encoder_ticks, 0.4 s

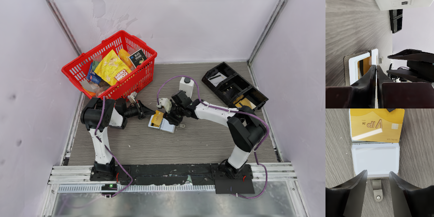R joints 42 99 61 -18 -17 -26, 276 -13 60, 21 57 -79, 95 -31 3, 40. L joints -9 118 35 61 55 -62, 334 93 46, 40 -89 -21, -5 -26 97, 0. Camera -171 10 952, 50 2 -86, -1 -100 -3
2522,3174,2744,1841,1860,1755,40,1948,3391,2445,2744,2671,1338,0

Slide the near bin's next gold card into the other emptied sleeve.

2517,3185,2742,1864,1819,1745,40,1948,3391,2445,2744,2671,1338,0
